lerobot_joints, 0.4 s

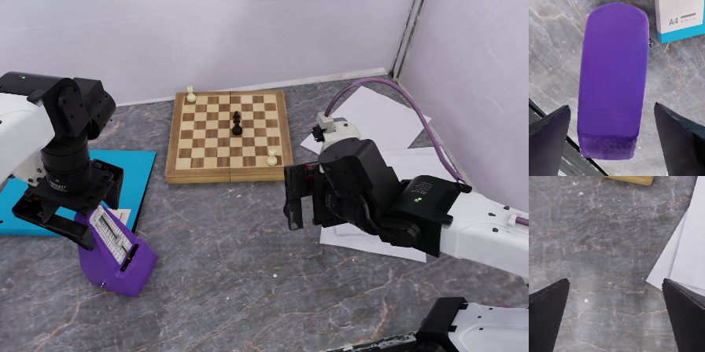R joints 38 57 39 -22 21 26, 257 -161 153, 78 16 -60, 10 -99 -13, 90. L joints -23 100 92 -84 -15 -87, 287 193 163, 6 25 -97, 90 -44 -5, 79. Camera -116 14 717, 62 -15 -77, -22 -98 1
{"right_j1.pos": 37.8, "right_j2.pos": 56.9, "right_j3.pos": 39.3, "right_j4.pos": -22.2, "right_j5.pos": 20.8, "right_j6.pos": 25.8, "right_grip.pos": 100, "left_j1.pos": -23.1, "left_j2.pos": 100.1, "left_j3.pos": 92.0, "left_j4.pos": -84.1, "left_j5.pos": -15.1, "left_j6.pos": -87.1, "left_grip.pos": 87}

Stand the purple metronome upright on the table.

{"right_j1.pos": 37.8, "right_j2.pos": 56.9, "right_j3.pos": 39.3, "right_j4.pos": -22.2, "right_j5.pos": 20.8, "right_j6.pos": 25.8, "right_grip.pos": 100, "left_j1.pos": -23.7, "left_j2.pos": 97.3, "left_j3.pos": 88.7, "left_j4.pos": -81.3, "left_j5.pos": -15.4, "left_j6.pos": -87.9, "left_grip.pos": 42}
